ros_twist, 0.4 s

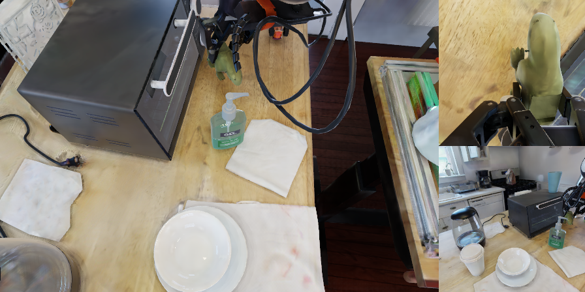R 531 -112 117, 24 9 -97, 83 50 25, 42. Camera 509 346 574, 2 -46 -89, -100 -7 1

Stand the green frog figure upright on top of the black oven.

twist: {linear: {x: -0.002, y: 0.002, z: 0.004}, angular: {x: 0.00, y: 0.00, z: 0.01}}
gripper: {position: 0.002}
